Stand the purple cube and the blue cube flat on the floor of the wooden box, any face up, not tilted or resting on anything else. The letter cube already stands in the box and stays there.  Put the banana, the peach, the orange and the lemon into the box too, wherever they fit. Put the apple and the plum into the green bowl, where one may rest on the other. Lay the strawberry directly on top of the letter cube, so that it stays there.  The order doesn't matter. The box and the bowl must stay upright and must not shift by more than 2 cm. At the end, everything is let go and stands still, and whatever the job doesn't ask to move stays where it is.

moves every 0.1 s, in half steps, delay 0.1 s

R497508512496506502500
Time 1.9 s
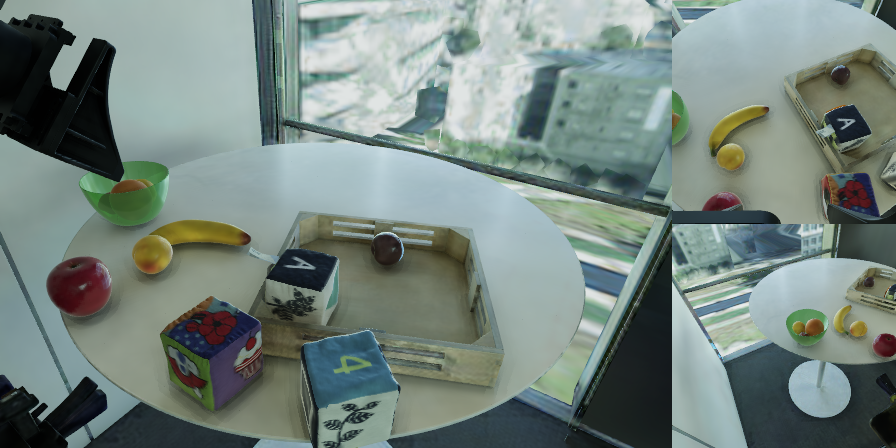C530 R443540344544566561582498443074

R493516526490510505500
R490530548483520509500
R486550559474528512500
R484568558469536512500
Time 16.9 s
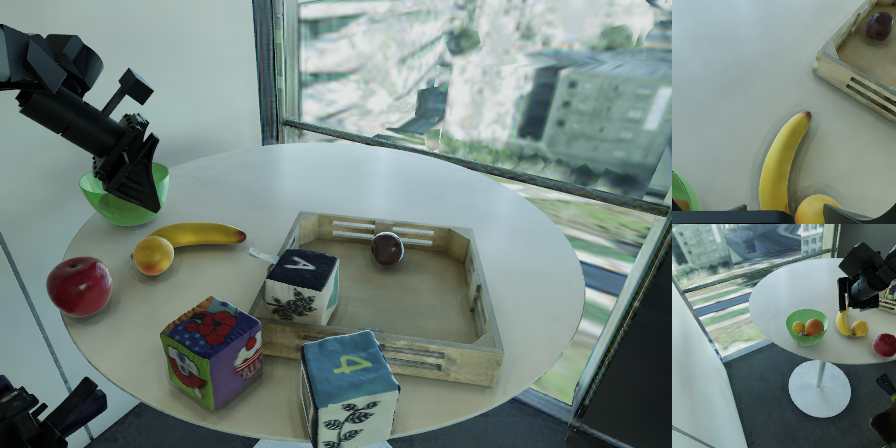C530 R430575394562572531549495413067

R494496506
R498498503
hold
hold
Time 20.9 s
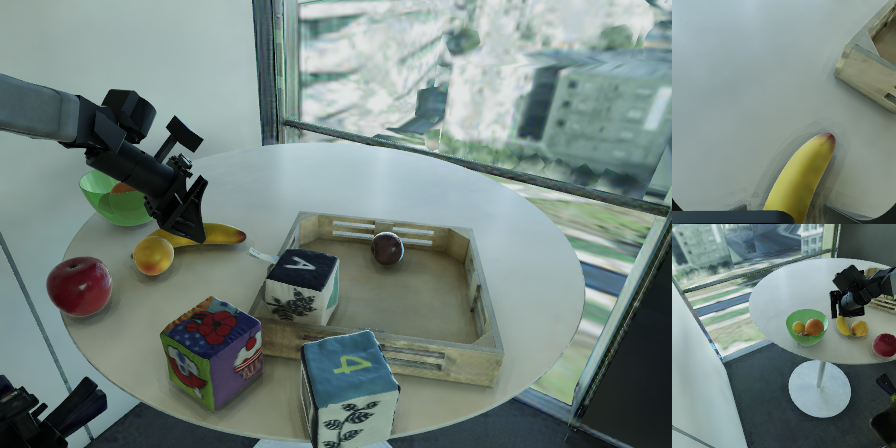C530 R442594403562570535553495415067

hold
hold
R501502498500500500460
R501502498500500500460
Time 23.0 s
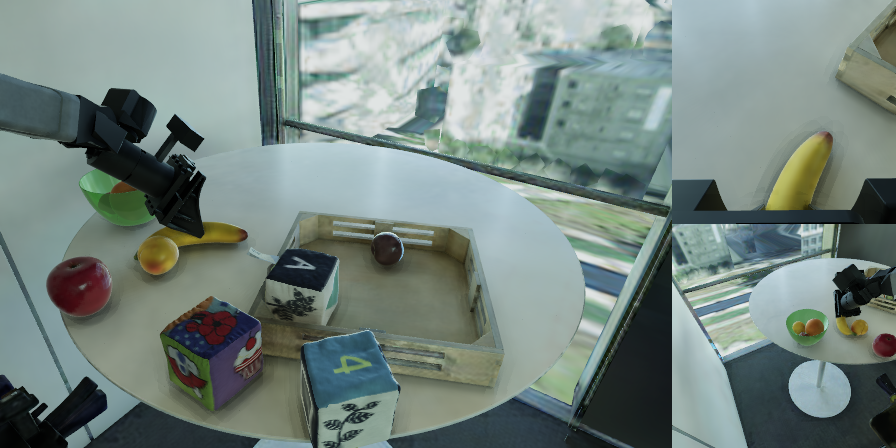C530 R442594403562570536553497415034

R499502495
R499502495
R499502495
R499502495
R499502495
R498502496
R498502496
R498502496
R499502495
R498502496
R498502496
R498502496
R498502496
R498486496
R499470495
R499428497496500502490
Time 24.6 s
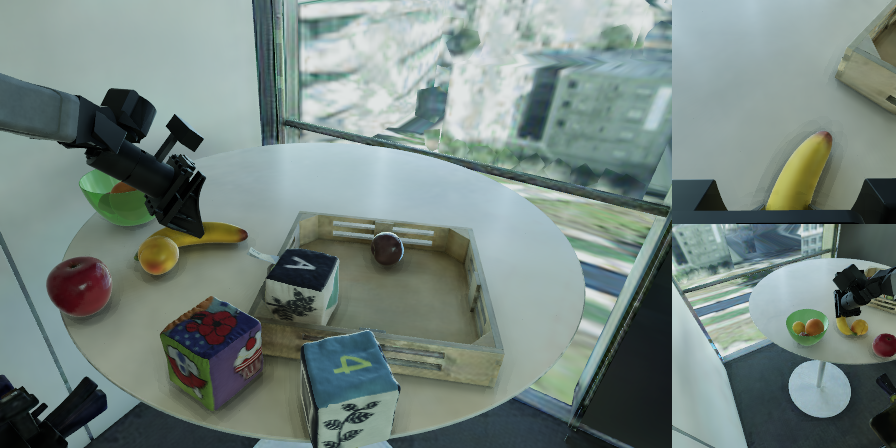C530 R442593403562570535553496415034

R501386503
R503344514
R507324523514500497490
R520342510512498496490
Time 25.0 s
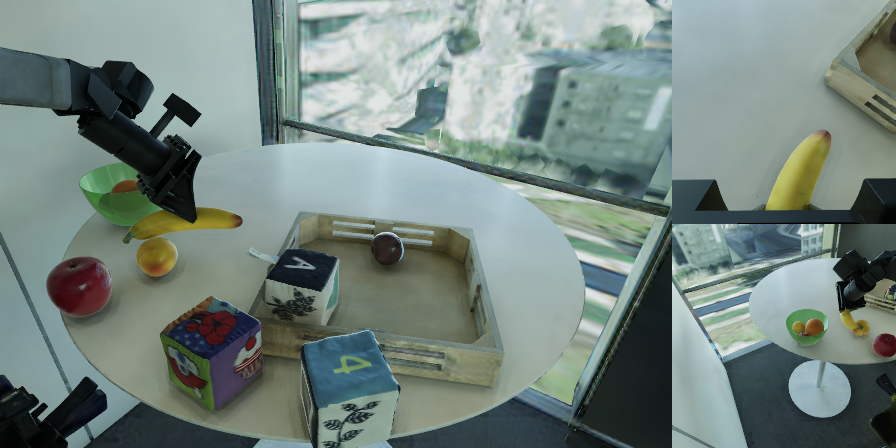C530 R441581401561573531553492416033

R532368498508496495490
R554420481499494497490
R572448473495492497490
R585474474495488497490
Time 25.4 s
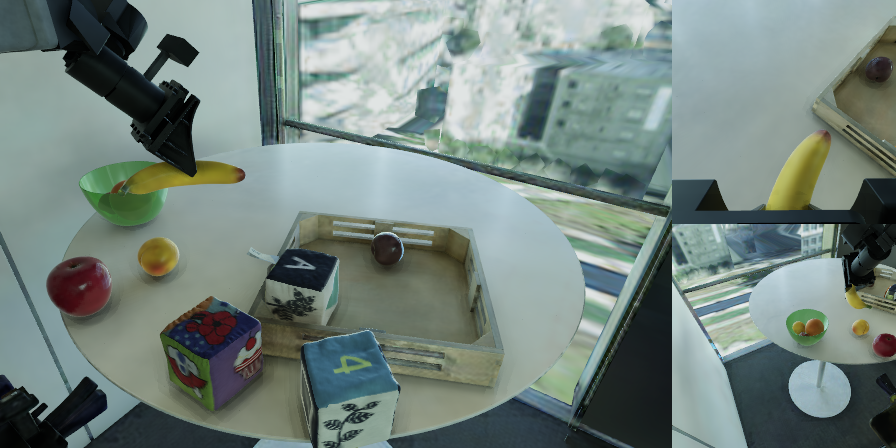C530 R446564399561573532554492416033

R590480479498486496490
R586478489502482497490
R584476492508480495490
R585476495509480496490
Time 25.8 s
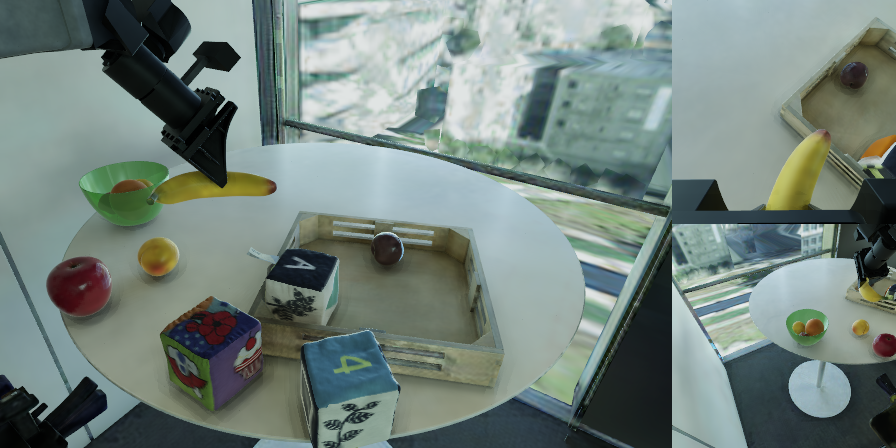C530 R459565390558577528557486419033

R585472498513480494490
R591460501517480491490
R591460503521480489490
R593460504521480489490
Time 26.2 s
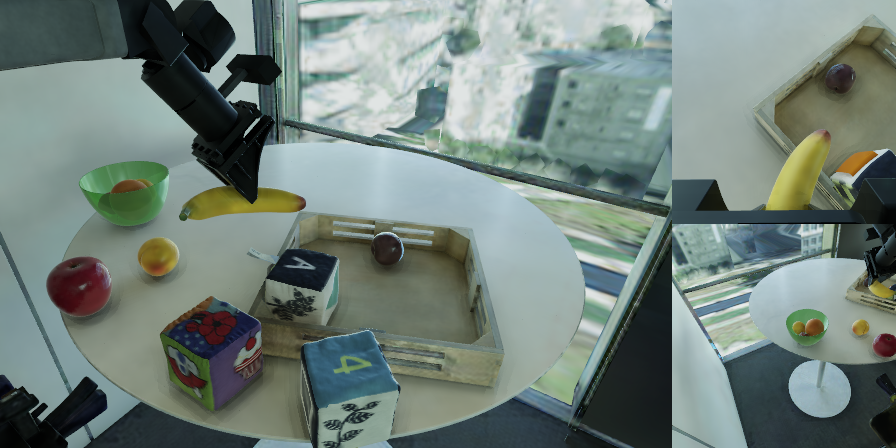C530 R471567383553580528563486423033

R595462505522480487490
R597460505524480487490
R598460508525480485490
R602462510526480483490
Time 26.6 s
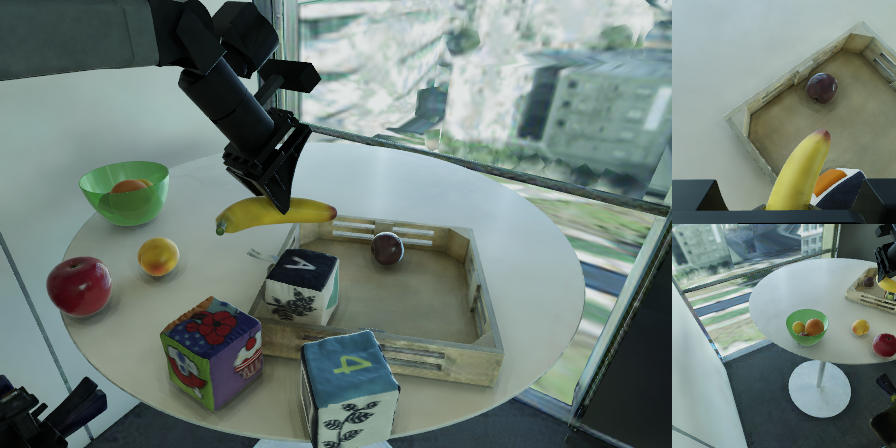C530 R483567377549581533567488427033

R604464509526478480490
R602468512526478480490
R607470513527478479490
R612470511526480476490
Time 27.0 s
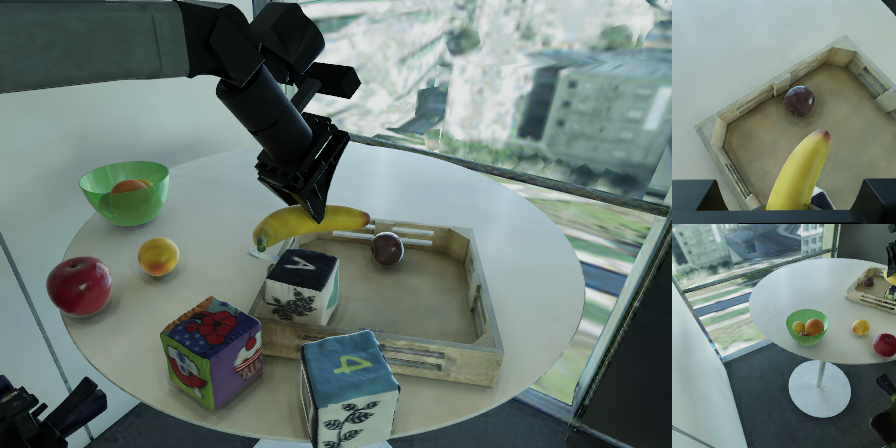C530 R495567371547579540572492431033

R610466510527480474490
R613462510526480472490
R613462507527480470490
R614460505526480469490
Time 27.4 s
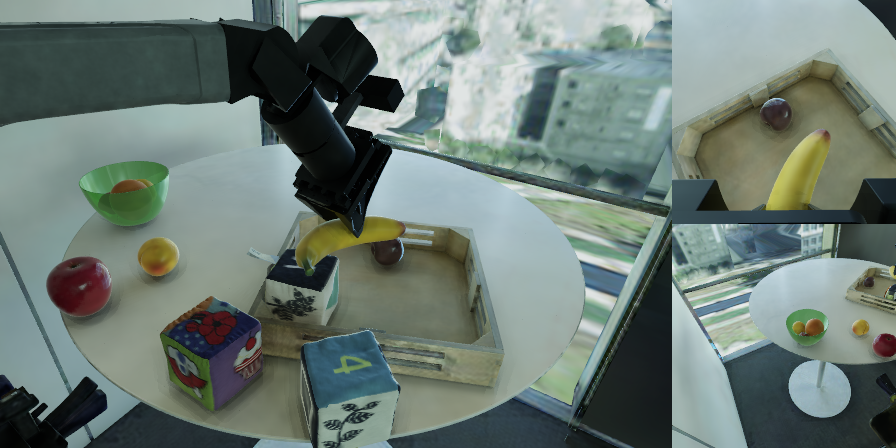C530 R508569366545576547576495435033

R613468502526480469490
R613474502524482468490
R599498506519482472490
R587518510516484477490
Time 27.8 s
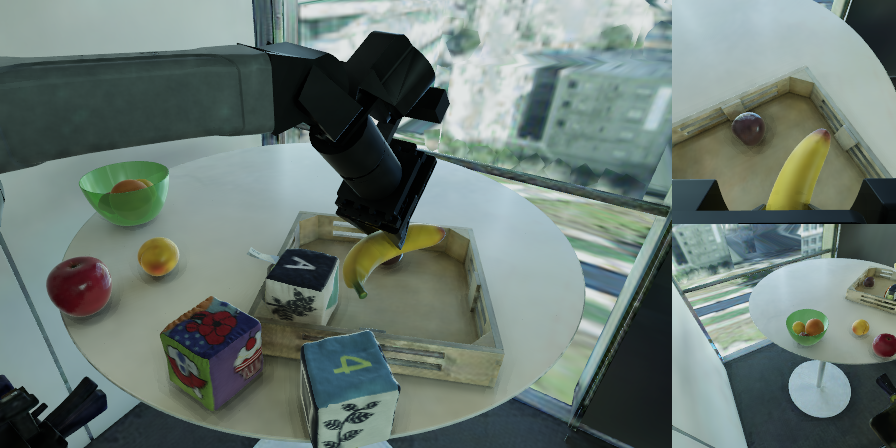C530 R521570361546570554579495440033

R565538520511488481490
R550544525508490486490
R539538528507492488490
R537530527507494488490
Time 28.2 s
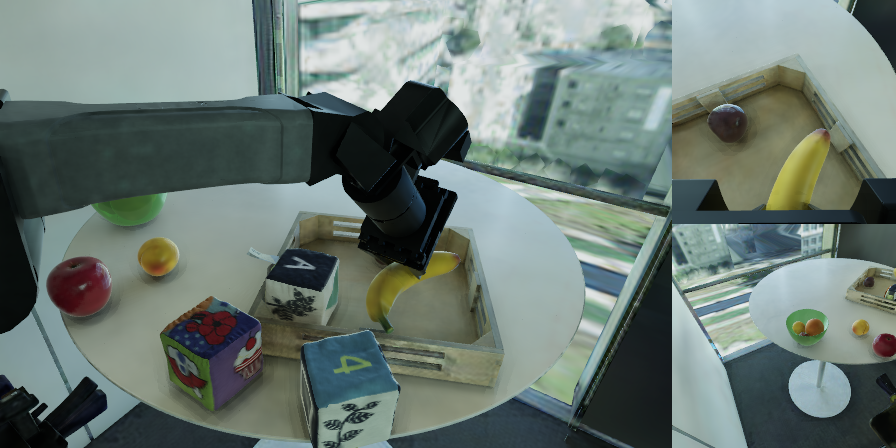C530 R526581359542571556582496443033

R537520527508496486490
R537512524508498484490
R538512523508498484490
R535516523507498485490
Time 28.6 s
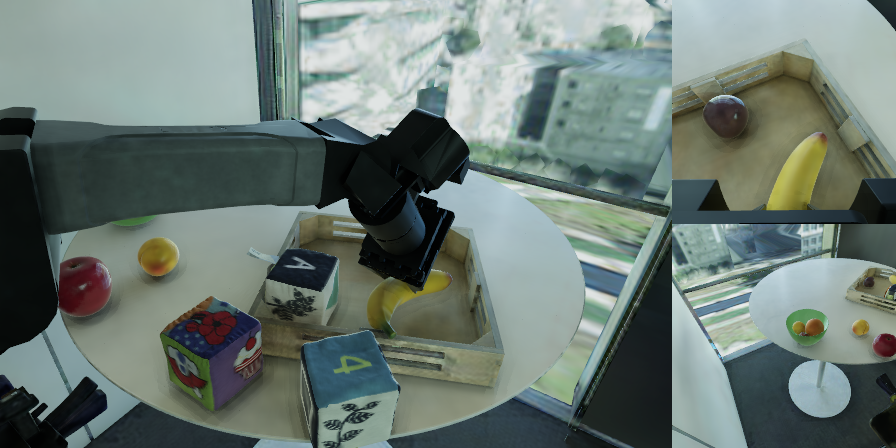C530 R526586360540572557583498444033

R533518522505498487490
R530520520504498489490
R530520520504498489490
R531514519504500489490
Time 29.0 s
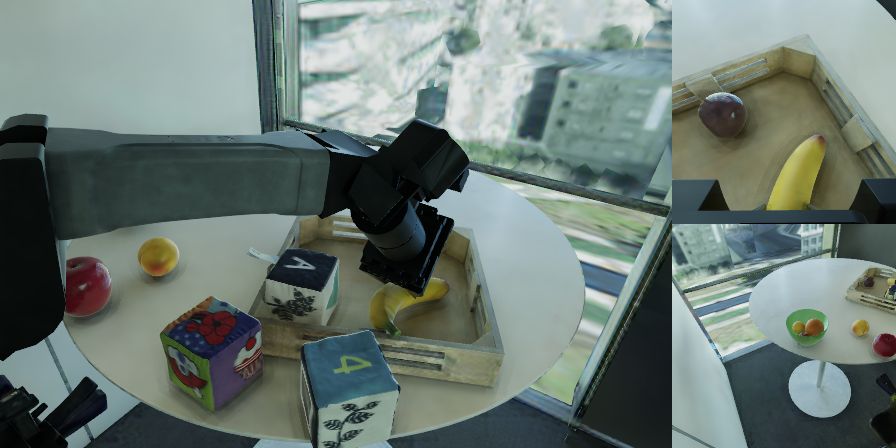C530 R526589361539572557583499445032

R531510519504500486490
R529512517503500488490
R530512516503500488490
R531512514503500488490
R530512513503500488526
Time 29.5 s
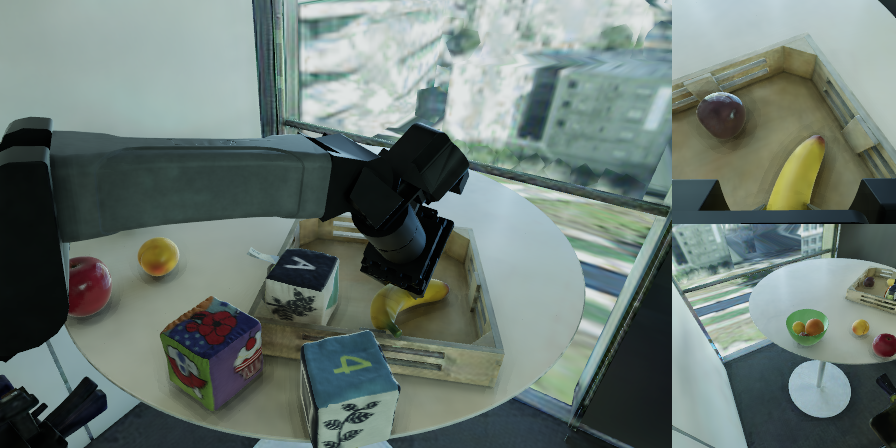C530 R526590361539572558583499445032

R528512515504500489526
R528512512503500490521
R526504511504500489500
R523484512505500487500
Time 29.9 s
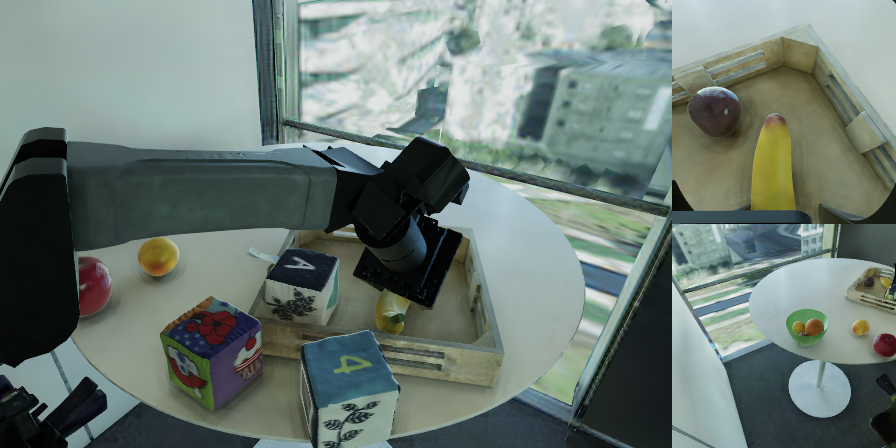C530 R527594361538573557584499445058

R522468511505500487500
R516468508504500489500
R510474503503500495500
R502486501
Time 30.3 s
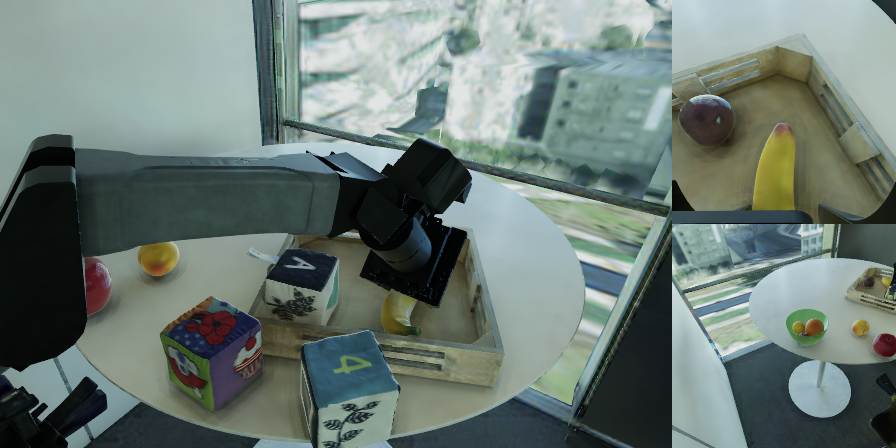C530 R530593363542570558583496445058

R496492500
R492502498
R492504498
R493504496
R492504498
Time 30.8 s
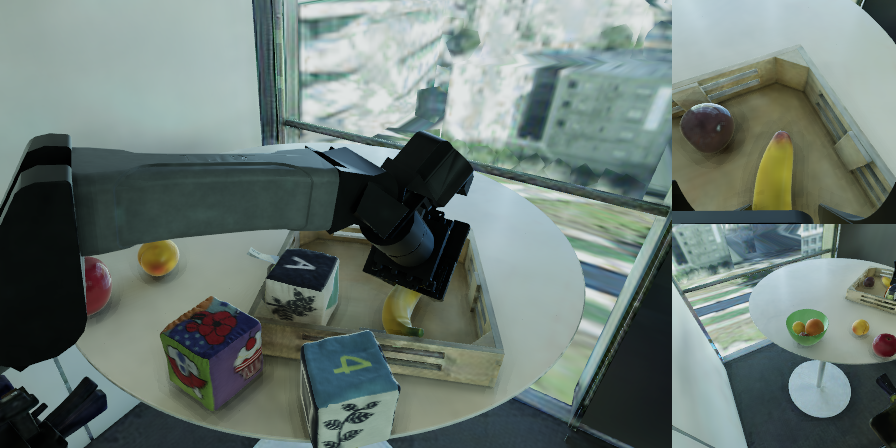C530 R531591363543568559583495445058

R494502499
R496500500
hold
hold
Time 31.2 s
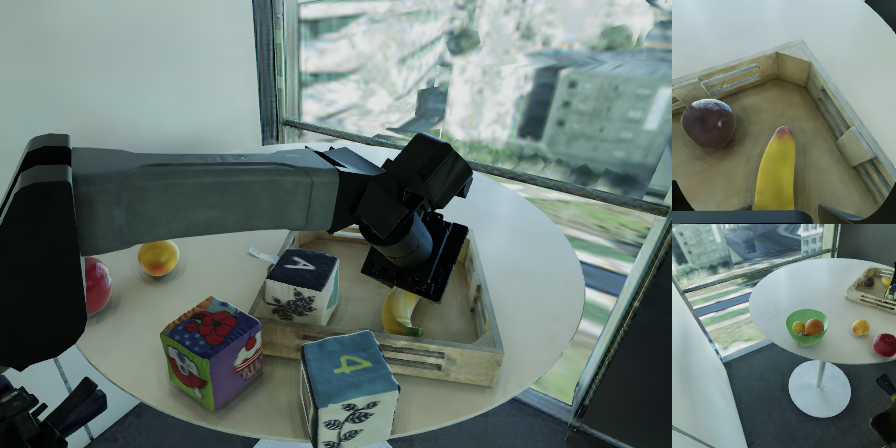C530 R530592363542570558583496445058

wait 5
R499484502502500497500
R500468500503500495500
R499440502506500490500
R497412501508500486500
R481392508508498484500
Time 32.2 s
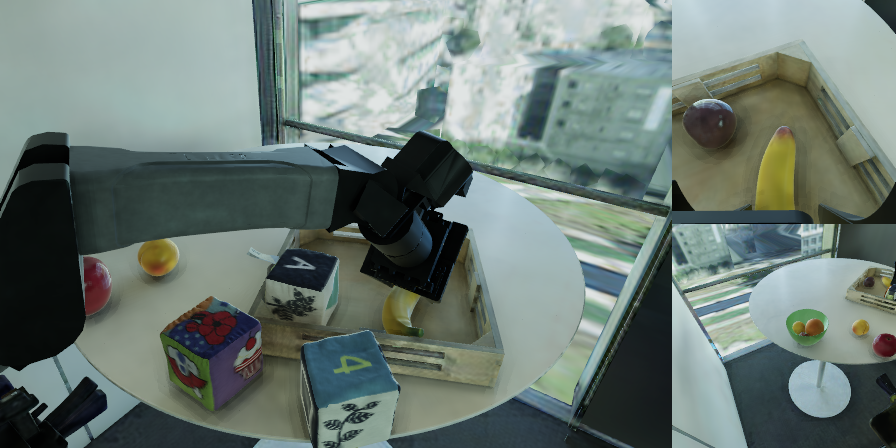C530 R530590362542569558583496445058

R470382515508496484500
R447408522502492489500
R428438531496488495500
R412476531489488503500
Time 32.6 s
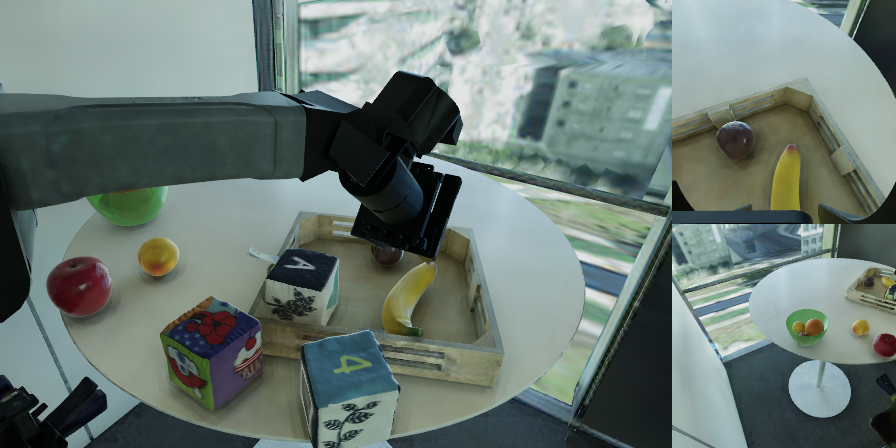C530 R525574364545564562584492447058

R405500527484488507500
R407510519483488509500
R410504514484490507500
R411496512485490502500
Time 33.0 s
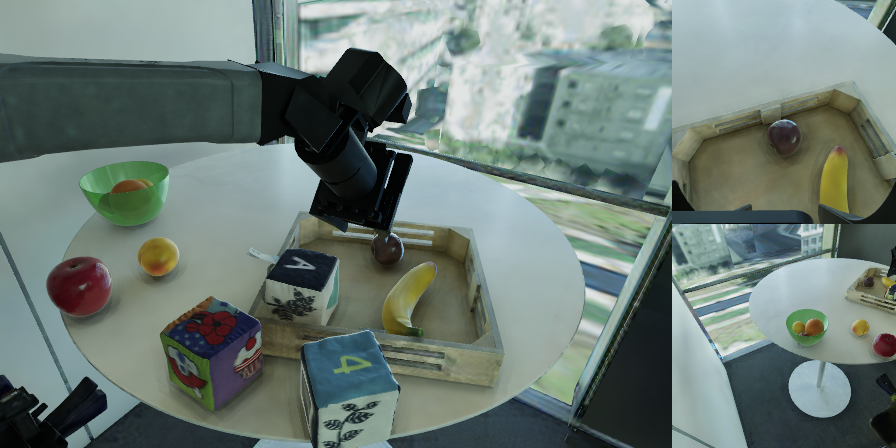C530 R511574371537569562589493455058

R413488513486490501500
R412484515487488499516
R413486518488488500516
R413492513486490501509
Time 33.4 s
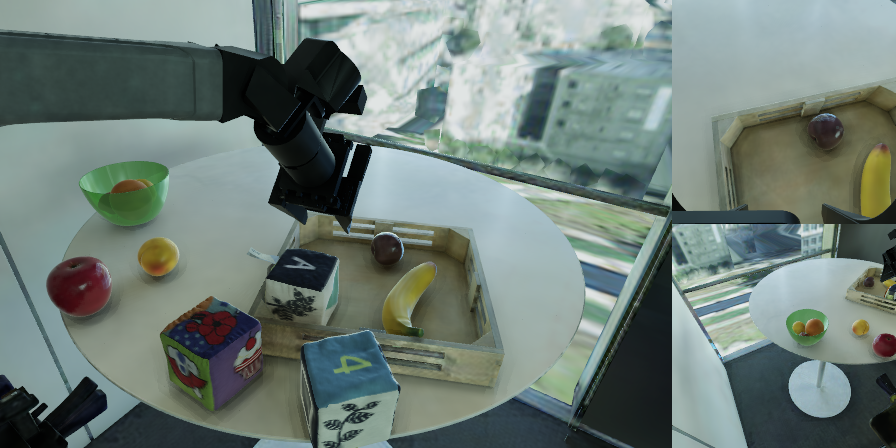C530 R497573376531573561592492461070

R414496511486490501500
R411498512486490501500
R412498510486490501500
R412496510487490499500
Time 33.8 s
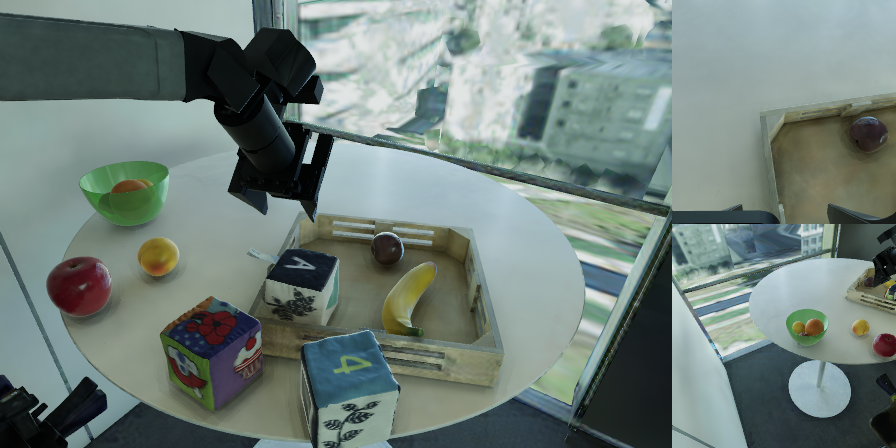C530 R483572381526576559595491469074

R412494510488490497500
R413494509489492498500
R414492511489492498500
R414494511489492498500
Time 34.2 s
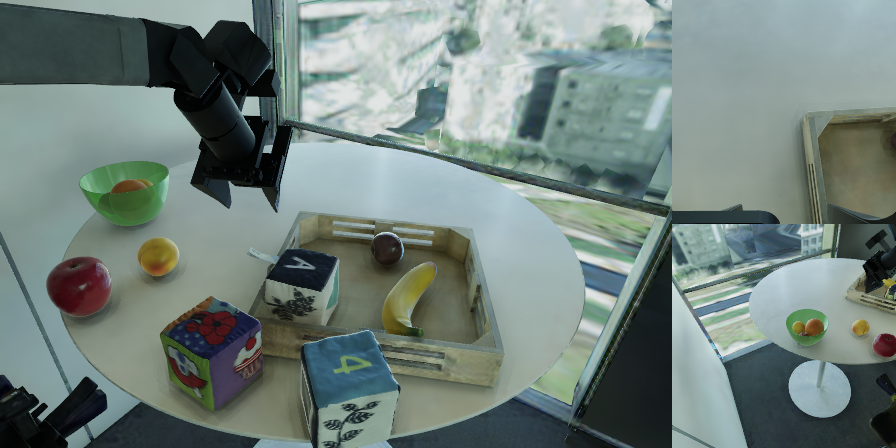C530 R469572386521579557597490478074

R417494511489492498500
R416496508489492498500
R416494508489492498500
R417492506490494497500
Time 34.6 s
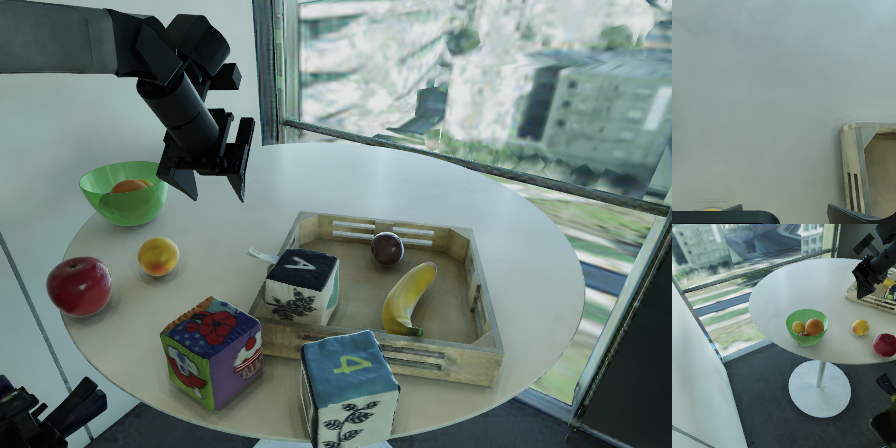C530 R455571391517581556598488486074

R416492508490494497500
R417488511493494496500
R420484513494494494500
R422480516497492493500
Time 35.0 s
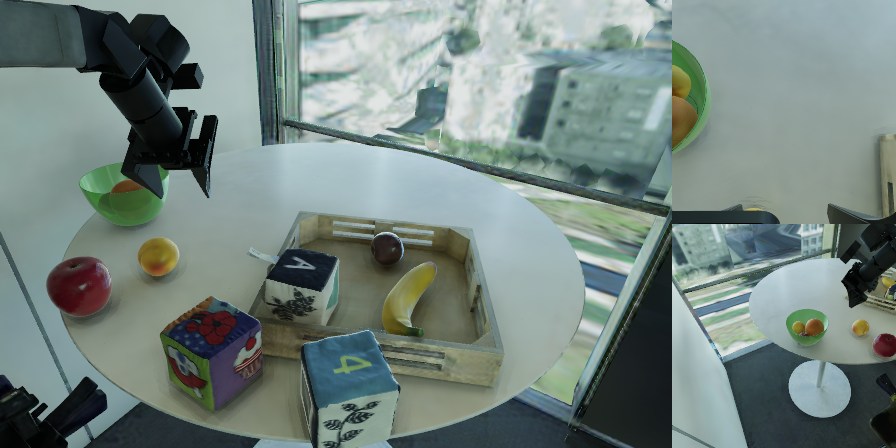C530 R441572395514584553599488494074

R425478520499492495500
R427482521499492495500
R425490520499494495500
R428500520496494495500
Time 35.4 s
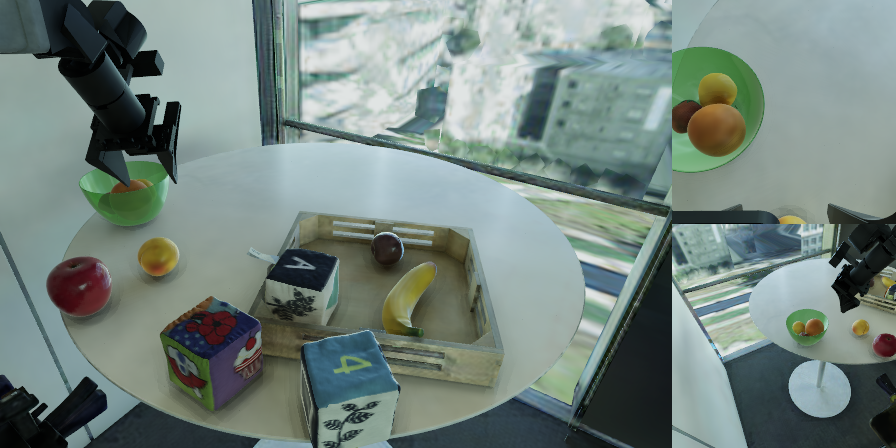C530 R427569399511583555599486502074

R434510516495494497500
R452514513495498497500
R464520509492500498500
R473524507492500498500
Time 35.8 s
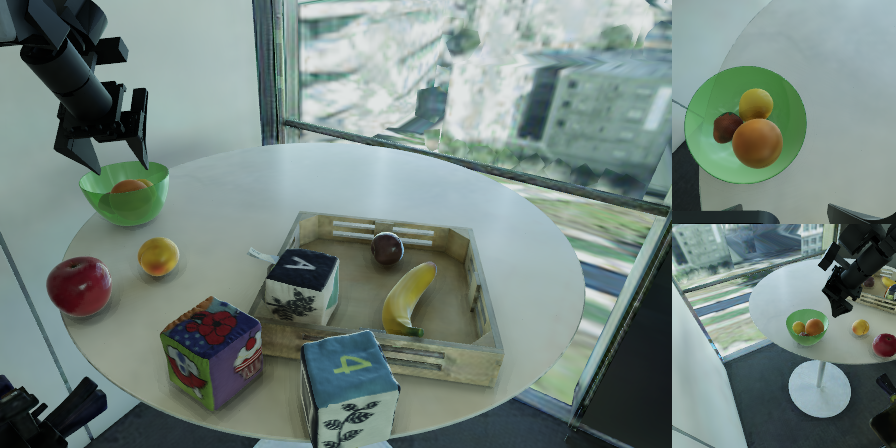C530 R415566403509582556598484507074

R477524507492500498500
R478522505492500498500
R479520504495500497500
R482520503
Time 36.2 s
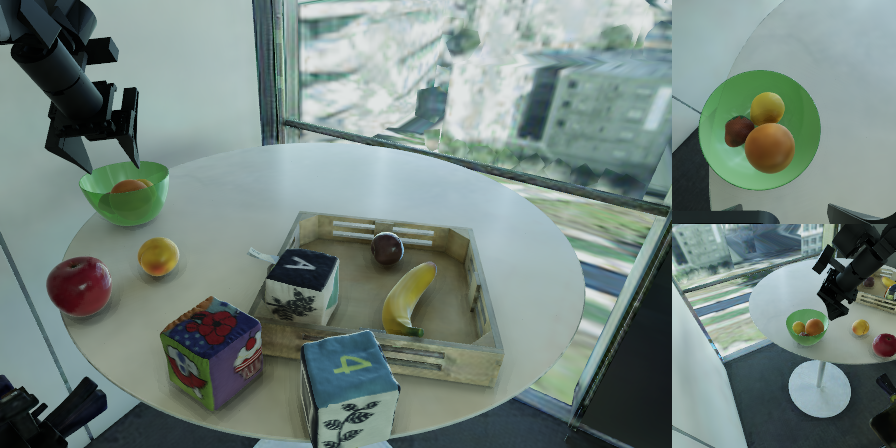C530 R411566405508582556598484509074

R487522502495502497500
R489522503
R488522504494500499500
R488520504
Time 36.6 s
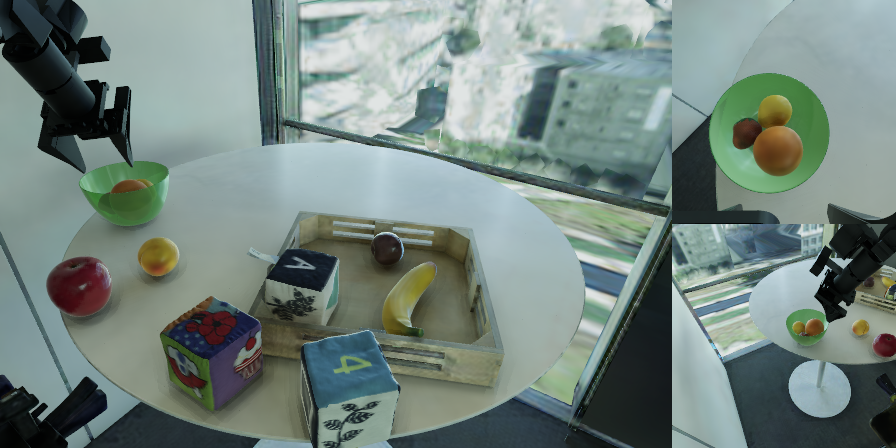C530 R408566405508582556598483510074

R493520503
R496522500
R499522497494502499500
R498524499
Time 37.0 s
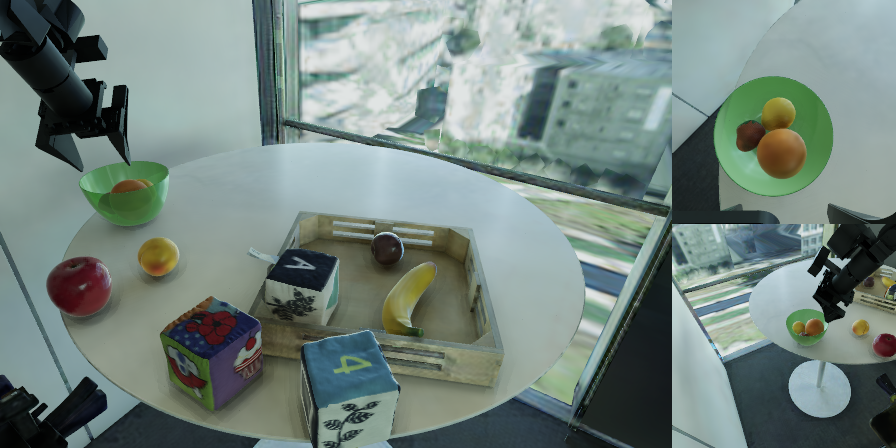C530 R407566406508582556598483511074

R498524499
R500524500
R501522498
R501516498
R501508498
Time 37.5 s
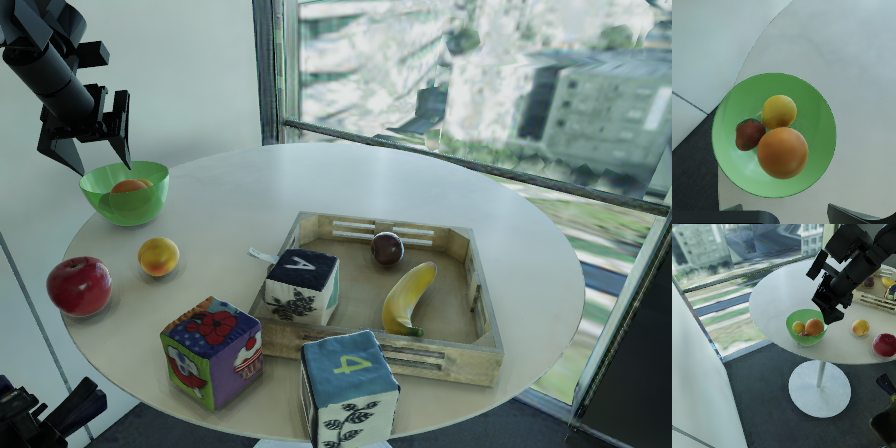C530 R407568406509583555598483511074

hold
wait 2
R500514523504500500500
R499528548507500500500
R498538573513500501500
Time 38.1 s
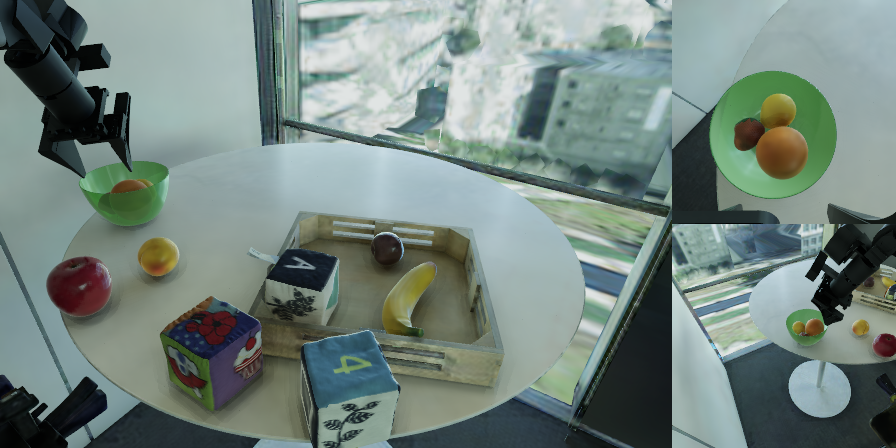C530 R407569406509584554598483510074

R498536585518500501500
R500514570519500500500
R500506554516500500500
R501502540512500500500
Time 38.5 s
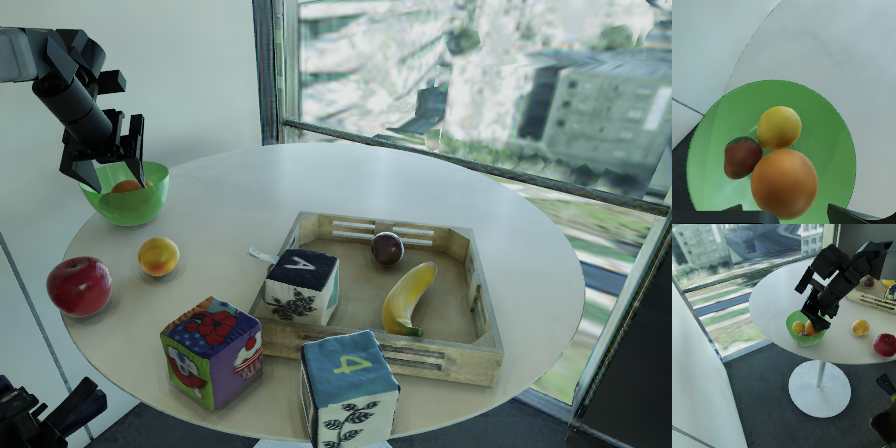C530 R407580414509584554598483510074

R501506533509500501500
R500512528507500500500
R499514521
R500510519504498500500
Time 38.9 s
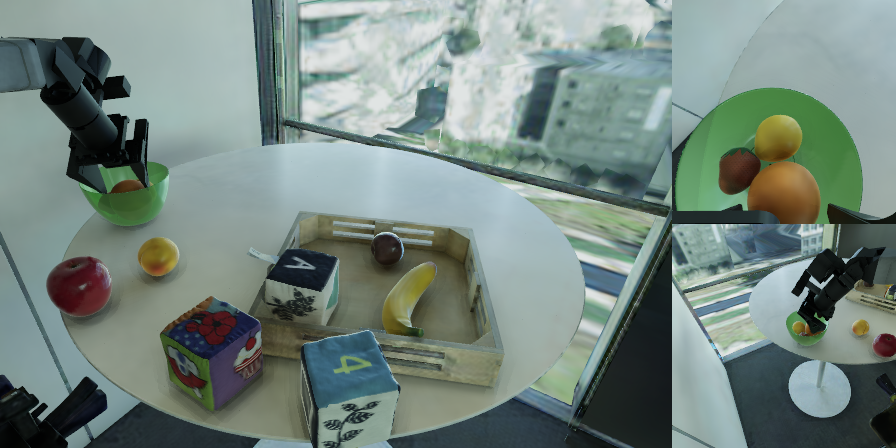C530 R407582417509583555598483510074

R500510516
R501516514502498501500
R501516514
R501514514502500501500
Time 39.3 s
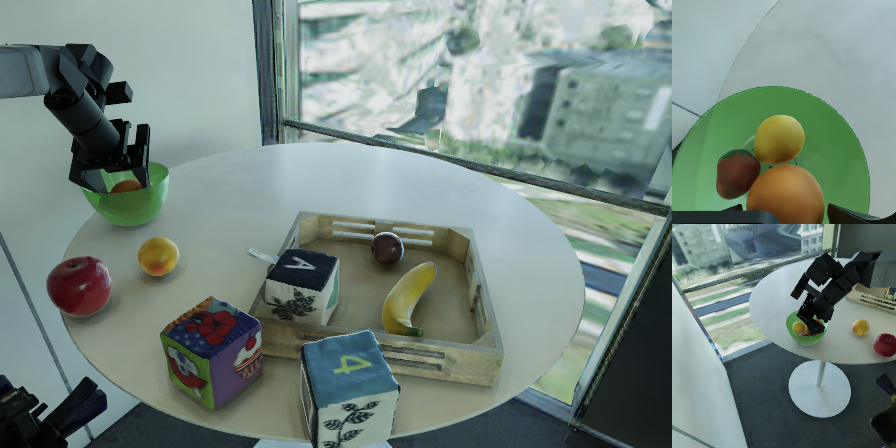C530 R407585417509584554598483510074

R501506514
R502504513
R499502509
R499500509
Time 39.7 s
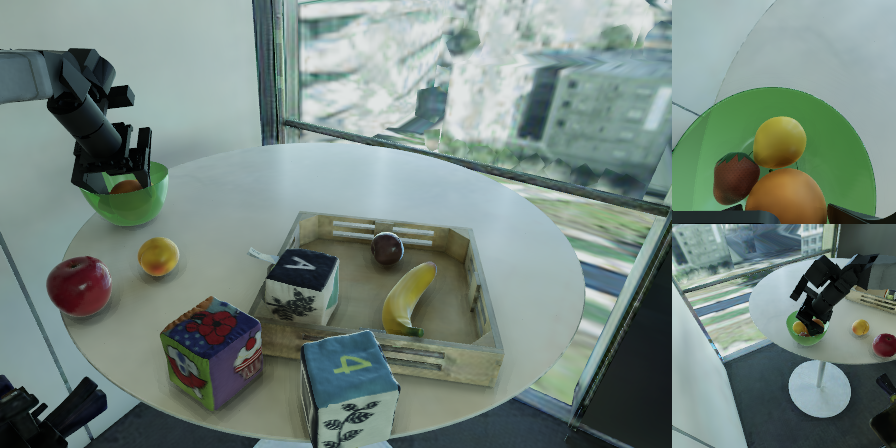C530 R407586418509584554598483510074

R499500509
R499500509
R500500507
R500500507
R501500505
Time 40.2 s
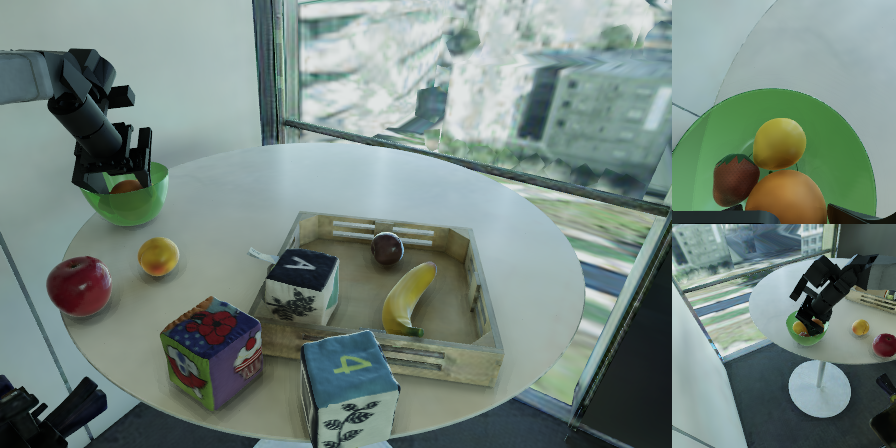C530 R407586418509584554598483510074

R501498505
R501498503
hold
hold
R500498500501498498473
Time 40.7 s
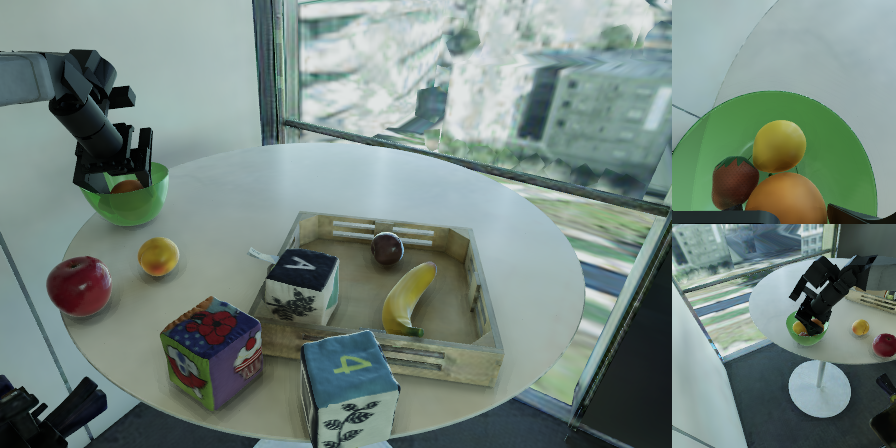C530 R407587419509583554598483510074

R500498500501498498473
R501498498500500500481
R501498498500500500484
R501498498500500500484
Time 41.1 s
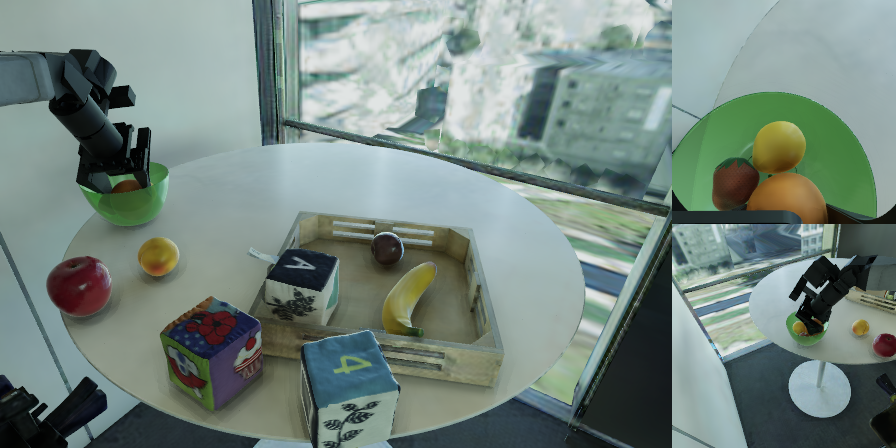C530 R407587419509583555598483509063

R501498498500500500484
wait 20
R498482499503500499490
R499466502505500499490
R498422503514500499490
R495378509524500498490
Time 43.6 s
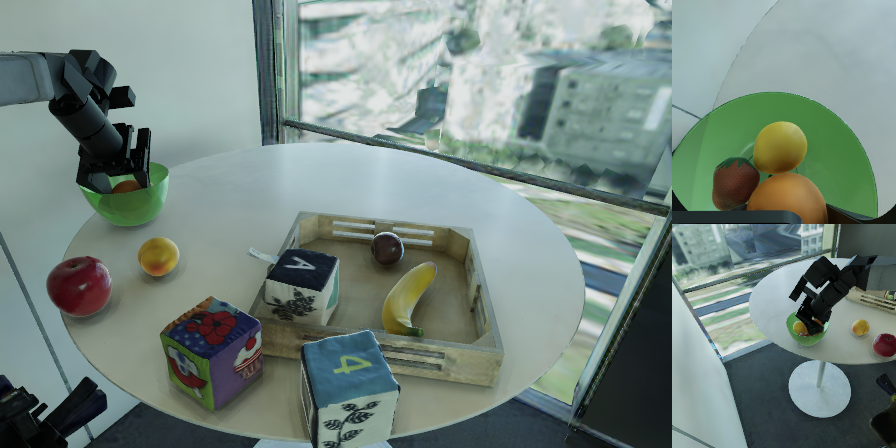C530 R407587419509583554598483510063

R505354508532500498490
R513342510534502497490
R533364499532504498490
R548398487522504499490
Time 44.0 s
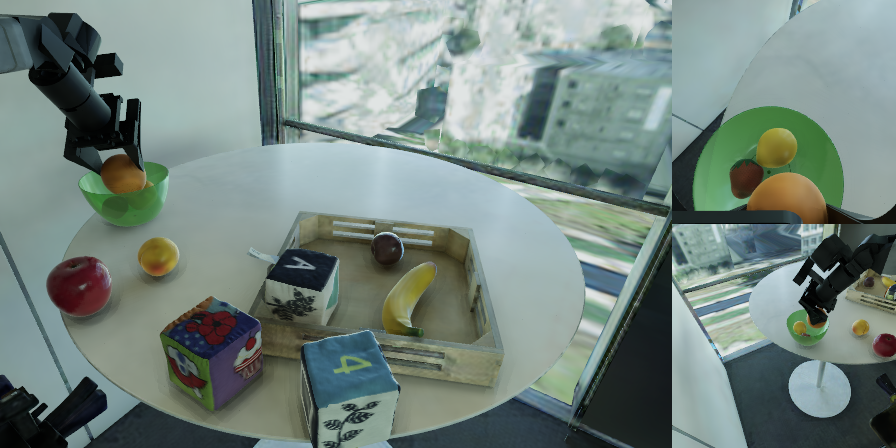C530 R407571418509578562598482508054

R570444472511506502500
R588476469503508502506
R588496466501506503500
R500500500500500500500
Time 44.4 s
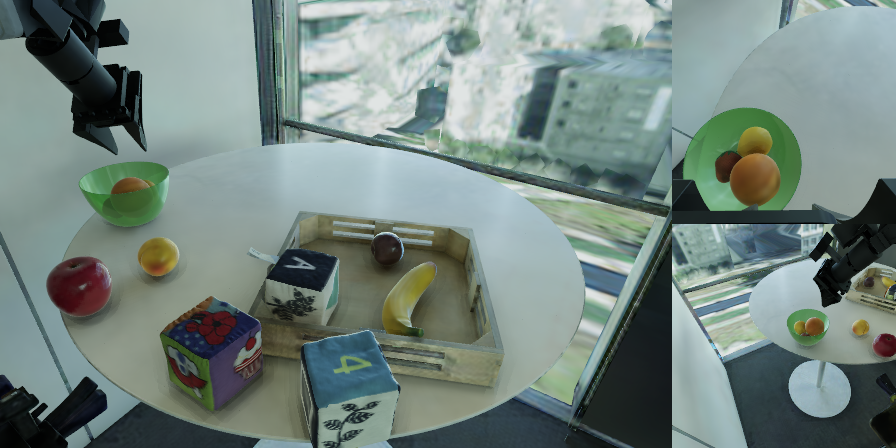C530 R417562412511576564598482503047

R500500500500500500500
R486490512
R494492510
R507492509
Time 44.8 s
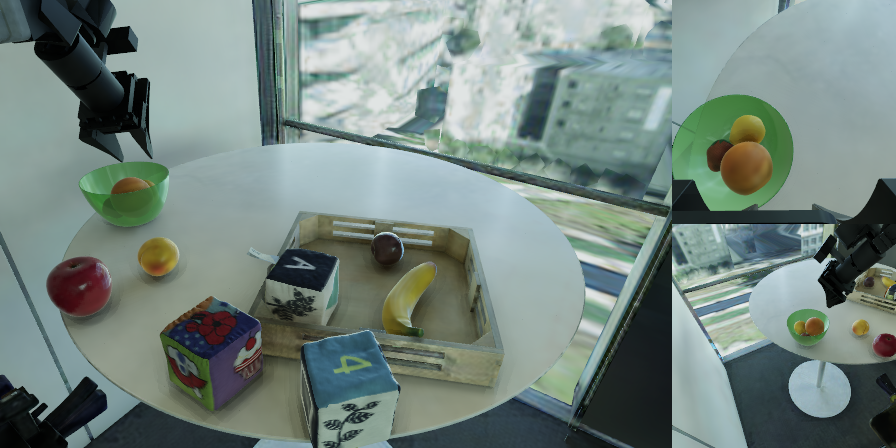C530 R419563410511578562598483504047

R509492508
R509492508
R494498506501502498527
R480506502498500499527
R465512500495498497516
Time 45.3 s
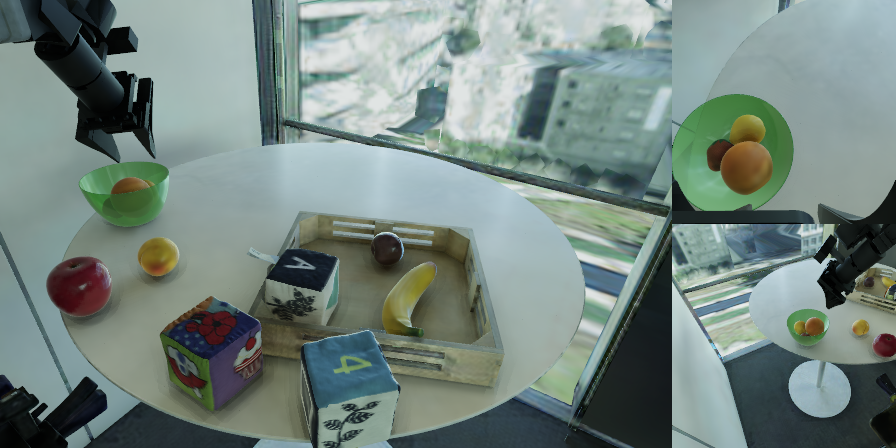C530 R419563410511578562598483504067

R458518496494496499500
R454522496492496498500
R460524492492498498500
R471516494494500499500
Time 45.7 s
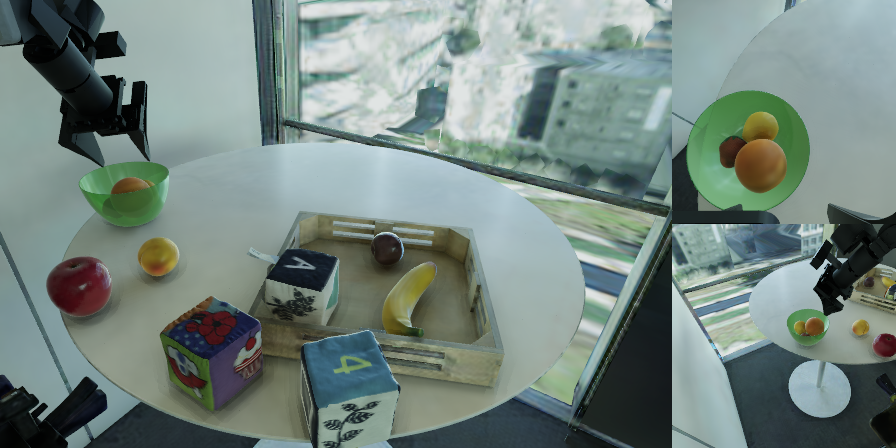C530 R413565409510579560598482507074

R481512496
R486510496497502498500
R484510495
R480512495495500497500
